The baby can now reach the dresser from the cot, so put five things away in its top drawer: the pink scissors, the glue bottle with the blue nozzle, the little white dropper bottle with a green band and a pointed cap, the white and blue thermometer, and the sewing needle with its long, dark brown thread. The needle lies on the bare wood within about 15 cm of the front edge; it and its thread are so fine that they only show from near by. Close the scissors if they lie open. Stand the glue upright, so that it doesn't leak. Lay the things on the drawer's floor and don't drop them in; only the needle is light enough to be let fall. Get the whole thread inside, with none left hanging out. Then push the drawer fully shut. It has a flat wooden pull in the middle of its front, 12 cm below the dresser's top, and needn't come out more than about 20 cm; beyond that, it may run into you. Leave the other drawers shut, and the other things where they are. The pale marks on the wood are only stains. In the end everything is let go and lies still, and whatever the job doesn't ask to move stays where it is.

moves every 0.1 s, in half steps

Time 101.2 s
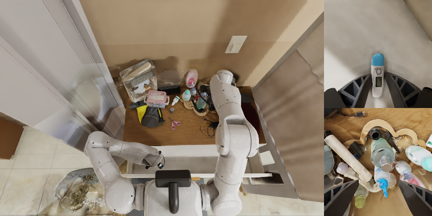C565 R569718376504595531407493535066e557630281 L479806285497600503435500424032e413700293

R493502533501502492500e503518522
R488500528502502498500
R491500523501502496500
R493500519501500496500
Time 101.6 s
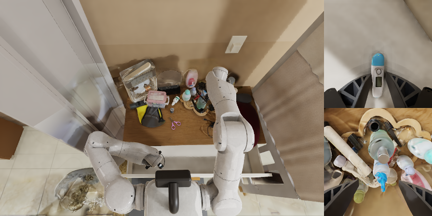C565 R568718382509595531407497537066e556633285 L479806285497600503435500424032e413700293

R494500517501500496500
R496500515e511508508
R494502513502500498500e513508508
R492500515502500500500
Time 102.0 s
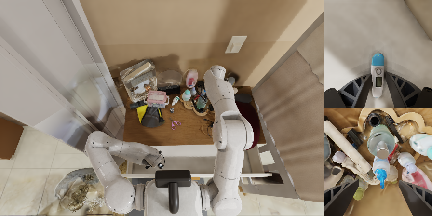C565 R569718384513594531407500537066e557635287 L479806285497600503435500424032e413700293

R492500511
R493500505
R492500501
R492500501
R492500501
R492500501
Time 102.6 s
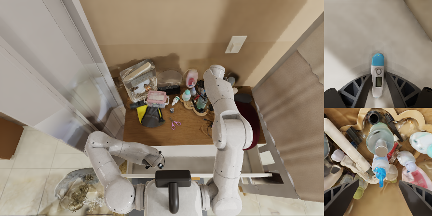C565 R568718385513594532407500537066e557635288 L479806285497600503435500424032e413700293

R494500501
hold
hold
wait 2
R501524508 L500474498
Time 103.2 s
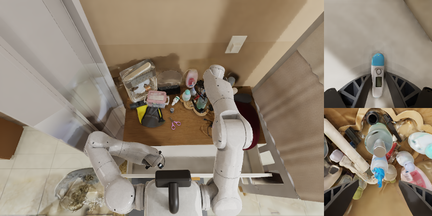C565 R568719386512594532407499537066e557636288 L479805285497600503434500424032e413699293

R504550516 L500446498
R509564517 L501432506
R510562517 L501430508
R511560519 L501430508
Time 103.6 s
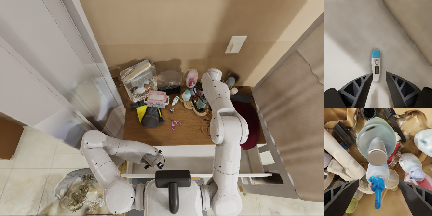C565 R568731389512594532407499537066e557642293 L479792284497600502434499425032e411692292

R513560518 L501430508
R510542515 L499432508
R509526509 L499432506
R509510507500502498460 L501430506
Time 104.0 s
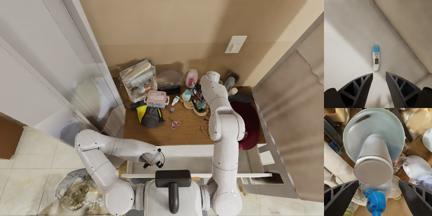C565 R569739392512594532407499537066e558647297 L479780284497600502434499425032e408684291

R508504501500502498460 L501430508
R506500501500500500460e514500500 L501430508500498502500e488470488
R504500499500500500460e514500500 L501430506496500503500e495468491
R504500499500500500460 L505432509
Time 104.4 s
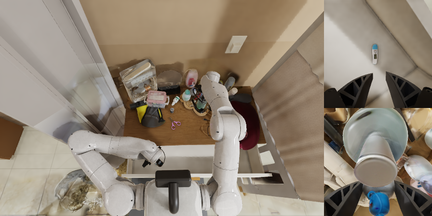C565 R569739392512594532407500537046e559647297 L479765284495600499435496425032e407676289

R504500499500500498460 L506432515
R504470499 L511434521506502497500
R502442500 L516436526507502495500
R503422506 L521442533506502497509e513446494
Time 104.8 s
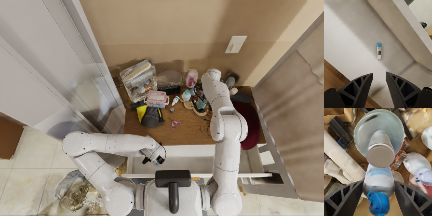C565 R570732391513594530407501537046e559645296 L481752287497600501433499425034e407669287

R504424501 L526448539504502499509e524440501
R511428490 L529456550504504499505
R518430481 L534466552502506500500
R526440468e531458461 L538476553500506500500
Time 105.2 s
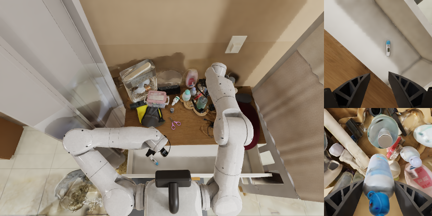C565 R572718388513594531407501537046e561638290 L488744297498600502431500428040e413661289

R529448461e538456454 L540484553e547466519
R519464449503494504490 L540492553500504500500e549466517
R515476439504488501490 L539496557502506500500
R510496432502484502490 L540500553500506500500
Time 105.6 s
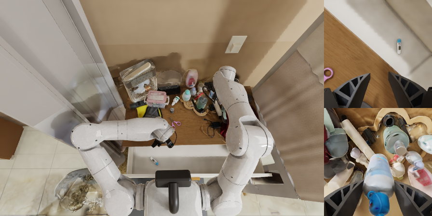C565 R577712377512593534405500532046e568629279 L496742308499600502428501431040e422657294

R502510431502482502490 L540502553498506500500
R498520432504482501490 L538502551498506500500
R496522432504480499490 L538504551500504500500e549488517
R496524432502480500490 L540504551498506500500e553488515
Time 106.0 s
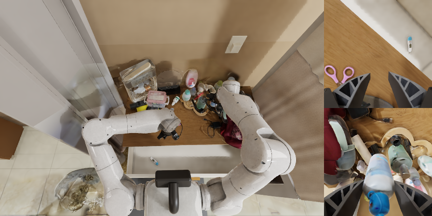C565 R578716364507592538402500518046e576623266 L505743319500600501425500434040e431657298

R499524434504480501490 L538500555
R499524434504480501490 L538502553500504500500
R498524432502480502490 L540506551500506500500
R499518437502480502490 L535508547498506500500
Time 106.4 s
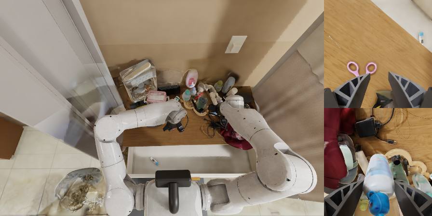C565 R578720352502592540400500505046e584622256 L512743329500600501423501437040e440657301

R499514448502484500490 L530510538e548498507
R498510460502486500490 L523510531500502500500e541494504
R497506480502492502490 L513504520
R500504484502494502490 L505510509
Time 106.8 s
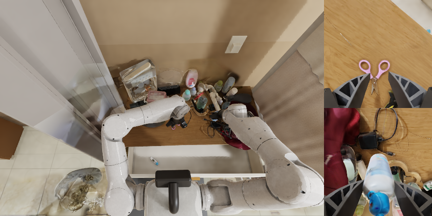C565 R578723343498591541400500496046e589623248 L517744335500600501421501439040e448658303

R499502482502492500490 L505516507
R499502482500492500490 L503516506
R498502486500492500490 L503514506e516494498
R498502488502494500490 L503512506e516490498
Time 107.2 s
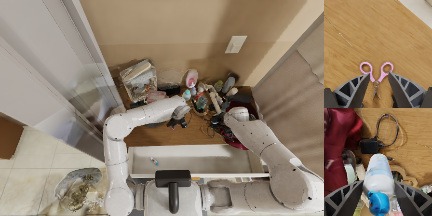C565 R578724339496591540400500491046e591623245 L518747336501600500421501439040e449658303

R499500490 L501508506500502502500
R499500490502496500490 L503508506
R499500490502494500490 L503510504
R499500492 L501508504
